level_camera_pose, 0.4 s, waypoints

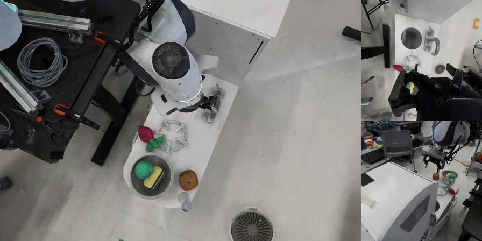R 48 764 212, 19 98 3, 95 -18 -25, 88. Camera 1021, 0 98 21, 100 0 0
R512691303519598503595482475088

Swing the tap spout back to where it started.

done
